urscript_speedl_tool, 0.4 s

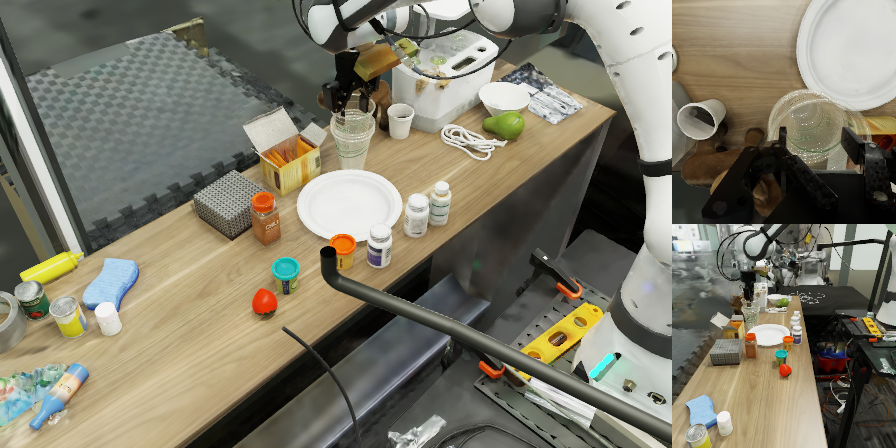R 31 767 1101, 1 100 -1, -74 0 -67, 57. Camera 912, 0 70 71, 100 0 0

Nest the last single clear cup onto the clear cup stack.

speedl(in_tool([0.002, -0.002, 0.036, 0.00, 0.00, 0.00]), a=5)
rq_move(76)
